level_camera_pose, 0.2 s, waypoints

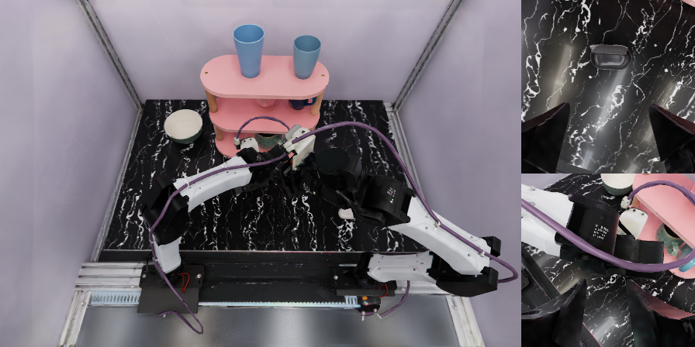R 42 581 343, -69 35 64, 67 -4 74, 43. L -35 844 456, -21 81 54, 94 0 35, 86. Camera 973, -1 87 50, 100 1 0
R510645336431535564567496574043 L491711364479581554594500535086

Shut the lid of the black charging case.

done
